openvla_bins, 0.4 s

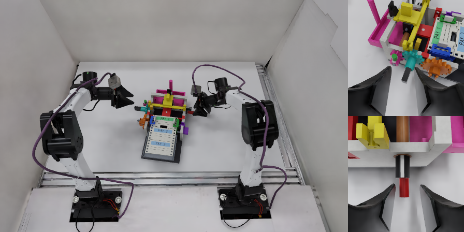R 104 -30 1055, -82 19 55, 13 -85 50, 37. L -195 -82 960, 95 -5 31, 21 84 -51, 37. Camera 946, 0 -53 -85

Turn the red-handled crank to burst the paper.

128 129 128 127 128 129 104 128 128 128 128 128 128 102
